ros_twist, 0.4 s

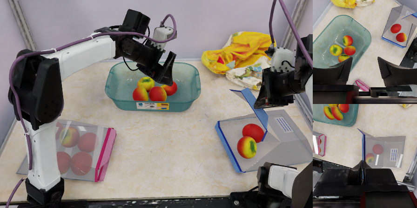R 199 -294 223, 62 27 -74, 13 -96 -23, 4. L 365 -31 209, 33 -70 -63, -86 -50 11, 86. Camera -332 30 750, 72 -4 -69, -6 -100 0

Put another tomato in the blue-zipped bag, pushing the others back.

right_twist: {linear: {x: 0.000, y: 0.000, z: 0.000}, angular: {x: 0.00, y: 0.00, z: 0.00}}
right_gripper: {position: 0.000}
left_twist: {linear: {x: 0.133, y: 0.159, z: -0.049}, angular: {x: 0.37, y: 0.25, z: 0.21}}
left_gripper: {position: 0.087}
